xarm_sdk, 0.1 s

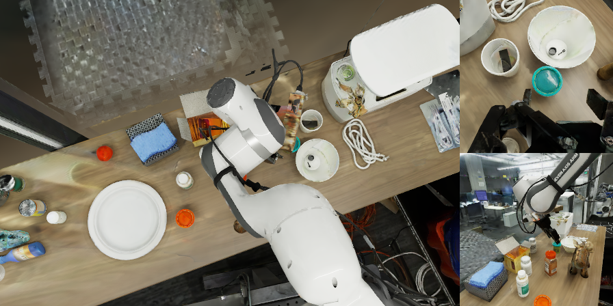R 587 -34 92, -21 -44 -87, -91 42 0, 72. Camera 421 141 1138, 15 -3 -99, -17 -99 0
arm.set_servo_cartesian([586.8, -34.1, 91.7, 179.7, -29.4, -114.8])
arm.set_gripper_position(761)

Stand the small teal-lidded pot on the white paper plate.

arm.set_servo_cartesian([586.1, -52.6, 61.2, 178.8, -29.7, -111.6])
